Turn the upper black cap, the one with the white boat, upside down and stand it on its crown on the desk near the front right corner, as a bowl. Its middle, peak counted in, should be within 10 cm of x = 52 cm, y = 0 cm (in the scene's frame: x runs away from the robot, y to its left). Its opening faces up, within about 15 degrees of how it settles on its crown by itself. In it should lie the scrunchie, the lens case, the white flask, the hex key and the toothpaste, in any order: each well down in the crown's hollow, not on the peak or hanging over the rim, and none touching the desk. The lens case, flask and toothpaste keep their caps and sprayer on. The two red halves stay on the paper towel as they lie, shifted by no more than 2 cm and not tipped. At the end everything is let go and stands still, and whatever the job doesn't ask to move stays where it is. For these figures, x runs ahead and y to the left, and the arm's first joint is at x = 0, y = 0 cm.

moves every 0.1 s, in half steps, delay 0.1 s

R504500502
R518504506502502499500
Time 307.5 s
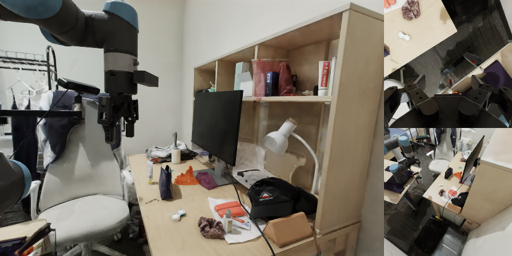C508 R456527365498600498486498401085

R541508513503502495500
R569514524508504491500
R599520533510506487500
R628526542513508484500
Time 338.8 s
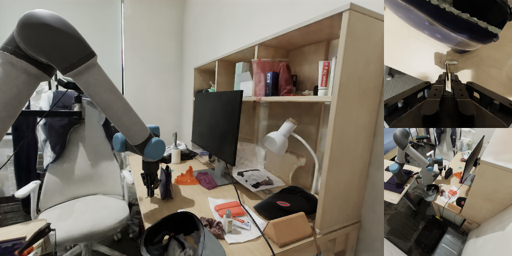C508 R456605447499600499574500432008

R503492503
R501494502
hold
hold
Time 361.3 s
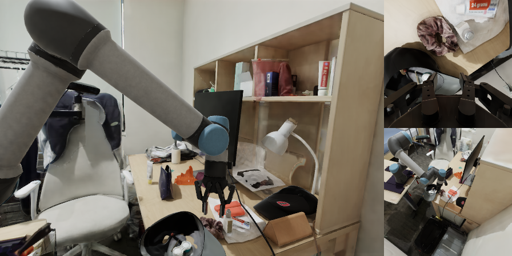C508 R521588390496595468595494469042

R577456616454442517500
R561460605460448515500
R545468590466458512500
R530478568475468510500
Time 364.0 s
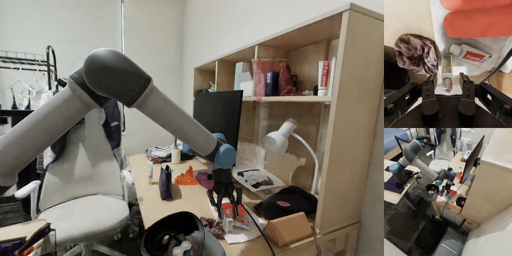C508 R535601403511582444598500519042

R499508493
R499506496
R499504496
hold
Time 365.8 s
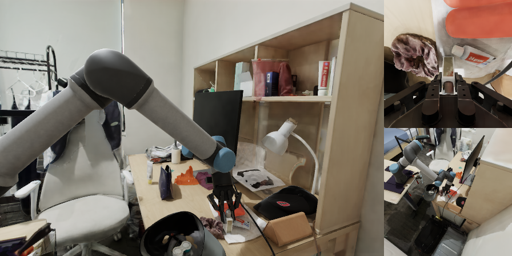C508 R534603402511582444598500520021

R501450502
R501444502
R501442502
R501448502
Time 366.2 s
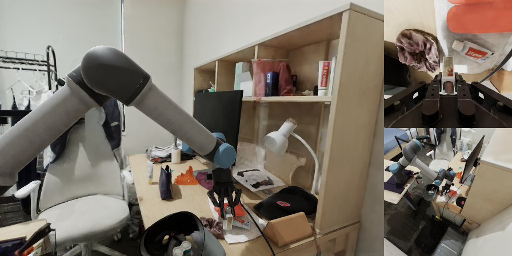C508 R534599401511582443598501520021

R501448502
R503446503
R503444503
R503440503
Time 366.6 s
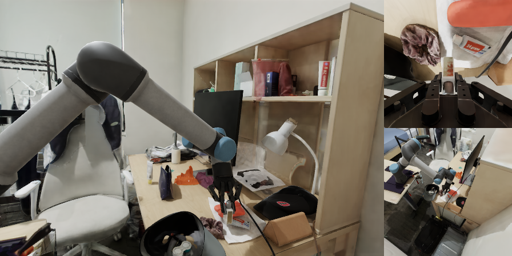C508 R534594401511582443598501520021

R501440502
R501446502
R501446502
R501446502
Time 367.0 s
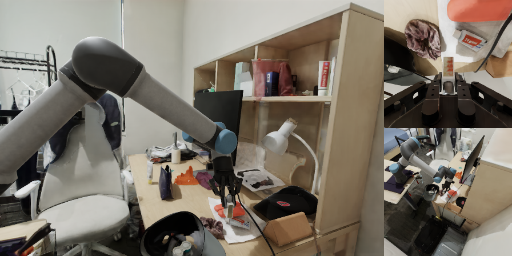C508 R534588401511582443598501520021

R501444502
R501442502
R501440502
R501446502
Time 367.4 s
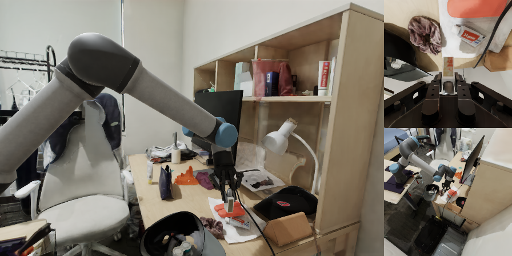C508 R534583402511582443598501520021

R501458502
R501468502
R501478502
R501484502
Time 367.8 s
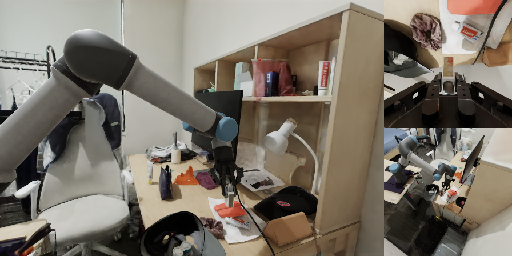C508 R534579402511582443598501520021

R501486502
R501488502
R500488500
R500492500
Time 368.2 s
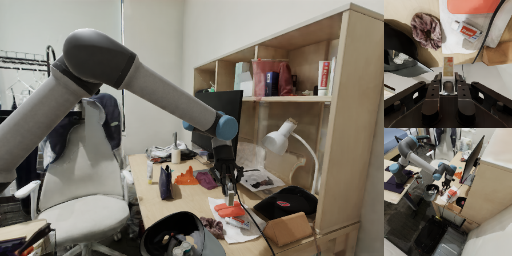C508 R534578402511582444598501520021

R498496501
hold
hold
hold
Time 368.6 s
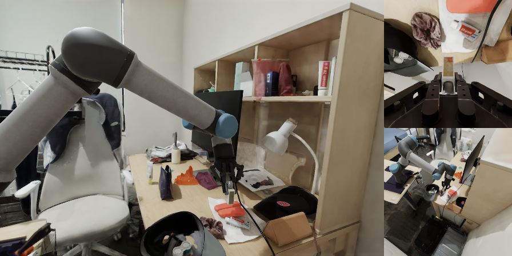C508 R535576402511582444598500520021

R498504501
R500504500
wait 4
R496506493501500504490
R488514473506500513490
R477526447513500525490
R459538415523500541490
R439544387536502553490
R418548368551502562490
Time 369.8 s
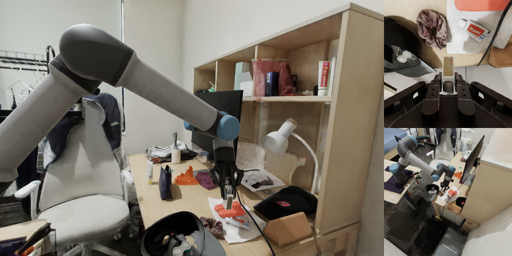C508 R532580397503585448598508520021

R397548359566502568490
R380542363580500566490
R370530376594502560490
R365516396604502552490
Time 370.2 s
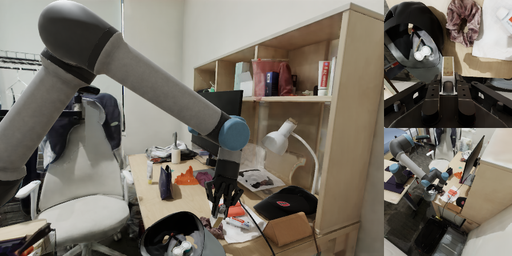C508 R521587380478593470592530524021

R369500416613506537490
R381486437616508521490
R396472456614512507490
R416462470609516494490
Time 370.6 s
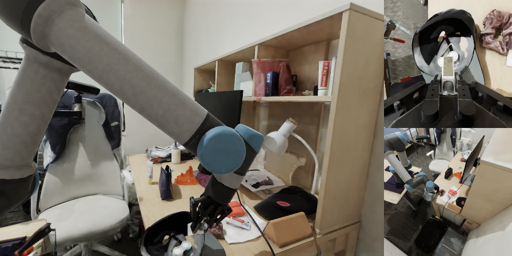C508 R505588369460591512587533537021

R437456480598520484490
R455454486583520478490
R470458488568520478490
R482466491547516482490
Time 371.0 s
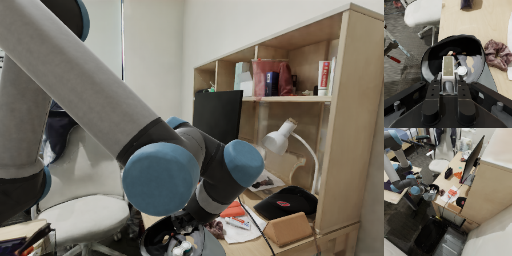C508 R496584366465578551590513541021

R491476495530510486490
R495484497516506492490
R497490497509504495490
R499492498
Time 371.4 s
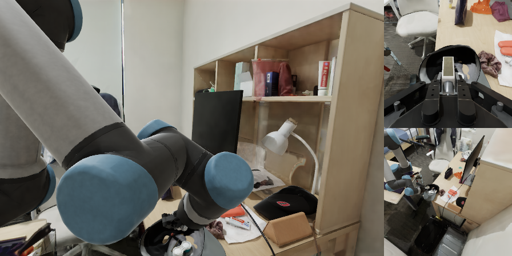C508 R494581365473571565593502538021

R500494497
R502496499
hold
hold
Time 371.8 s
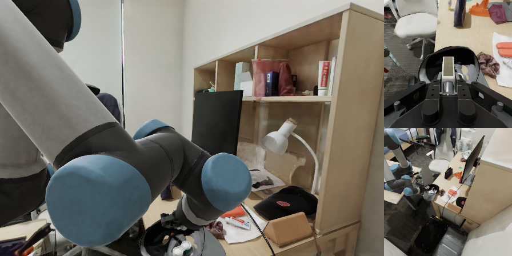C508 R494580365474570566593500537021

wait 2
R498512510
R494540533
R485578567
R470614599
R455634622
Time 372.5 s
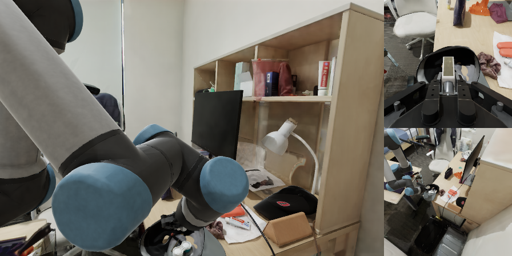C508 R494584368474571566593500537021

R444632624
R445610607
R457576574
R471546547
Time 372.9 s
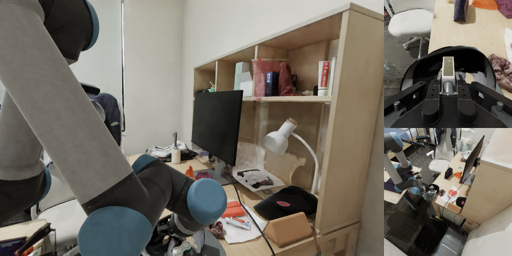C508 R488599382474571566593500537021

R482526525
R490514513
R495508507
R495506504
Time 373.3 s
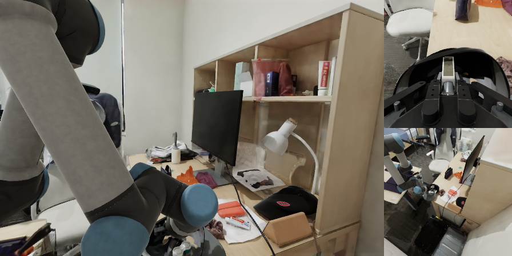C508 R486603386474571566593500537021

R497504503
hold
hold
hold
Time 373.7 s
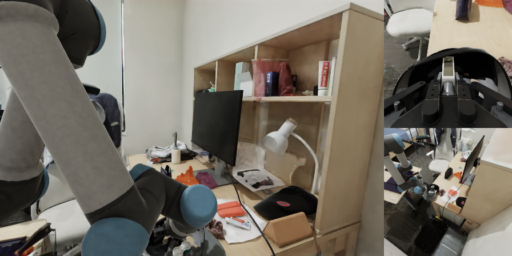C508 R485603386474571566593500537021

hold
R500504503
R496510508
R498510510500500500519
R496510508500500500519
R499506506500500500519
R500504503500500500519
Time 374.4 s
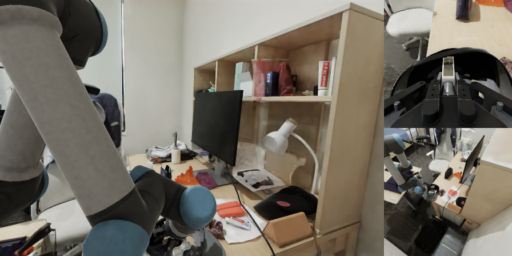C508 R485605387474570566593500537022

R500498500500500500518
R502496496
R505486488
R508478481
